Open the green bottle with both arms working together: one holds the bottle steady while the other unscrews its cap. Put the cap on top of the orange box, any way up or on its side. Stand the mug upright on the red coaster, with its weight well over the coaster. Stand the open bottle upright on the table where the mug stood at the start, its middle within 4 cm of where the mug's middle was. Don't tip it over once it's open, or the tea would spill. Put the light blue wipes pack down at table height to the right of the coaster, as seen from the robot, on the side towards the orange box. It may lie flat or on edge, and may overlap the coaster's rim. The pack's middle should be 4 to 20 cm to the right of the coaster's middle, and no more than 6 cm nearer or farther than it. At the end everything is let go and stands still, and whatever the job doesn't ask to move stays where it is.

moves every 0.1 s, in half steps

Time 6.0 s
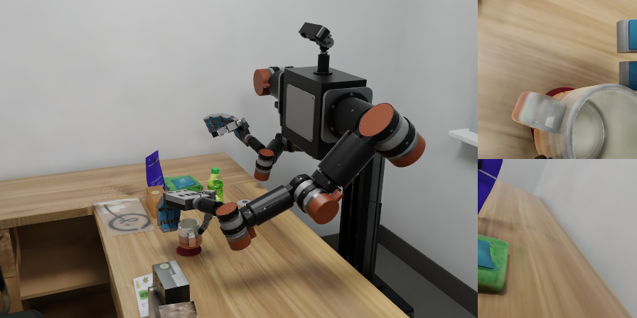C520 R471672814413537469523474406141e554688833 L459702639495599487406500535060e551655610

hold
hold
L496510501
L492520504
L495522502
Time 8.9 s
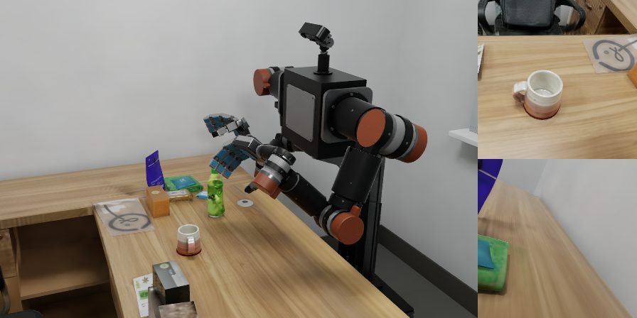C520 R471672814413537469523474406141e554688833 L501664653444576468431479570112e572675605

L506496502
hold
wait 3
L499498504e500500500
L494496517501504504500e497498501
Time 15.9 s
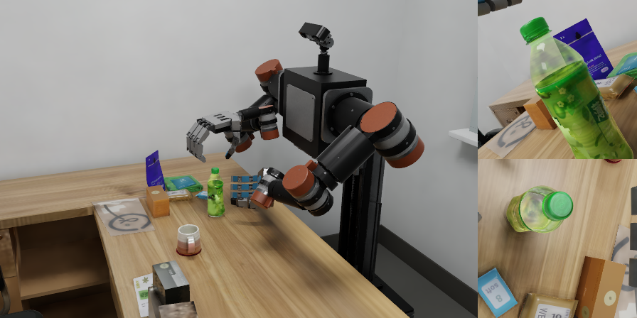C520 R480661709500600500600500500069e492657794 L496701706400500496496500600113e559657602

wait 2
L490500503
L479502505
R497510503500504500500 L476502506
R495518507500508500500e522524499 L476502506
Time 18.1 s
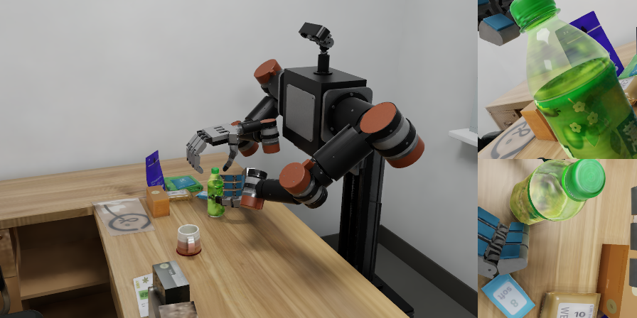C520 R478675712500600500599500486069e498665796 L481702710400500497497500600080e556657614

R500508500 L501500504
R500508500e492494499 L501500504
R500506500e492492497
R497502501502500501477 L499500504500500500481
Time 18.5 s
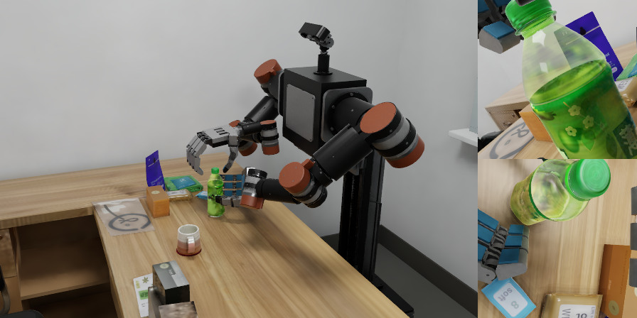C520 R478676712500600500599500486056e497664796 L481702710400500497497500600073e556657615

R497502501500500500476 L499500504500500500481
R496502499500500500505 Le506508506
R496502499 L501500503e506510506
R496502499
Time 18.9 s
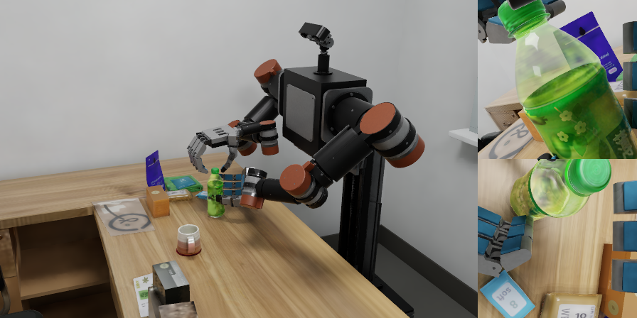C520 R477677712500600500599500486044e497664797 L481702711400500496496500600059e557658616

R496502499 L499500502
R496502501 L499500504
hold
R498504499500502500482 L501500503500500500484
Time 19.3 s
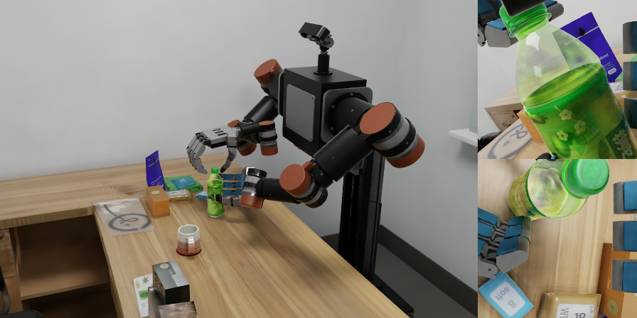C520 R476677712500600500599500486034e497664797 L480702712400500497497500600056e557658617

R500504500500500500482 L501500503500500500484
R502504501500500500505
R500502500500500500484 L499500502500500500489
R500502500500500500484 L499498502500500500487
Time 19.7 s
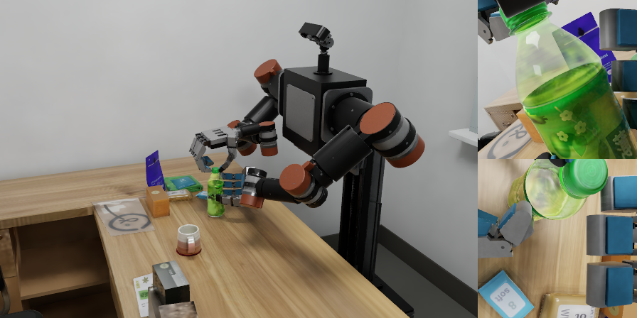C520 R476678712500600500599500486010e497665797 L481702712400501496496500600038e557658617

hold
hold
hold
hold
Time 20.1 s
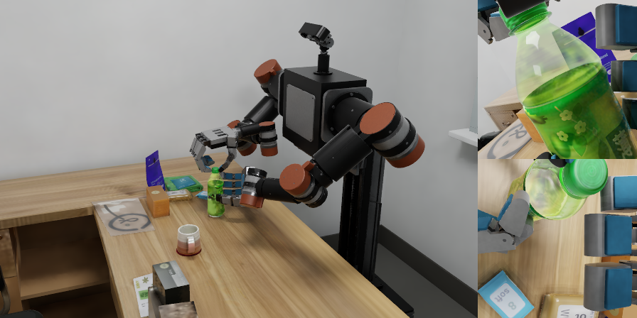C520 R476678712500600500599500486010e496665798 L481702712400501496496500600037e557658617

hold
R501500498500484500500
R501500498500468500500
R497502503500466500500
R497502503500466500500
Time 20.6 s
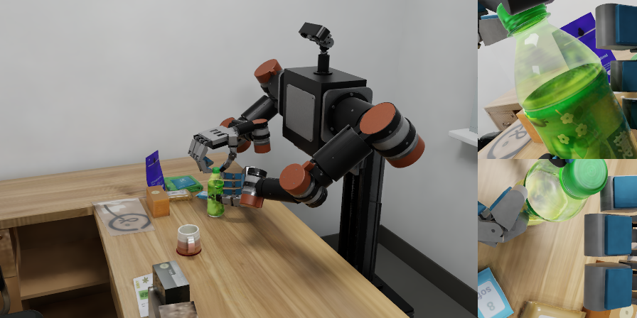C520 R477678711500600500600500509010e490664809 L481701712400501496496500600037e557658617

R497500503500466500500
R495500502500466500500e486506567
R495502502500466500500e493508566
R497502503501466498500
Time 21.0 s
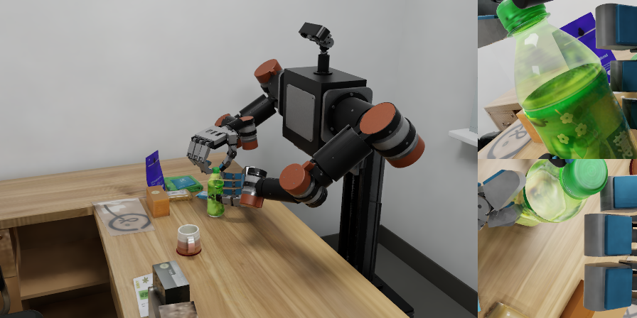C520 R477678711501600500593500537010e485663823 L481701712400501496496500600037e557658617

R497502503502466501500
R495500502500468500500e489488547
R497502501500466500500e493490542
R497502501500466500500
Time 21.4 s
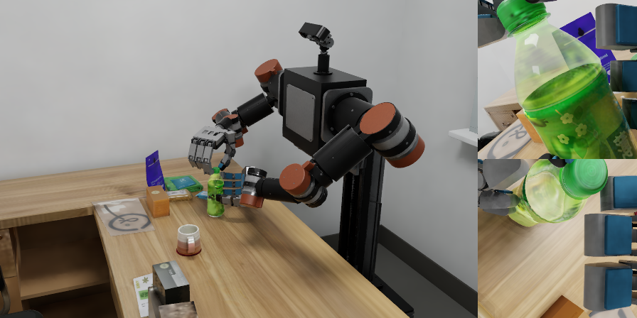C520 R478678711500600500579500561010e481659833 L481701712400501496496500600037e557658617

R495500502500466500500
R495500502500466500500
R497500501500466500500
R497500501500466500500
